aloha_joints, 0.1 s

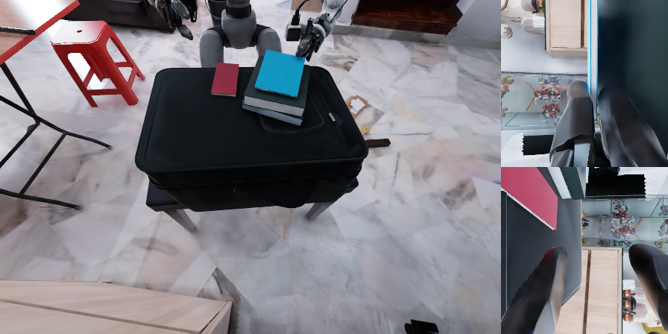R joints 22 -57 17 -11 -53 -15 -27, 223 -164 813, 84 52 -17, 14 9 99, 46. L joints -22 38 -23 45 66 -40 35, 337 136 777, 79 -60 -13, -17 0 -99, 5. Camera 855 -59 1089, -51 7 -86, 11 99 1
[-0.382, 0.666, -0.405, 0.782, 1.157, -0.699, 0.602, 0.07, 0.387, -1.003, 0.299, -0.197, -0.923, -0.268, -0.464, 0.66]

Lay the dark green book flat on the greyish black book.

[-0.382, 0.660, -0.413, 0.798, 1.170, -0.694, 0.612, 0.28, 0.387, -1.003, 0.299, -0.197, -0.923, -0.268, -0.464, 0.67]
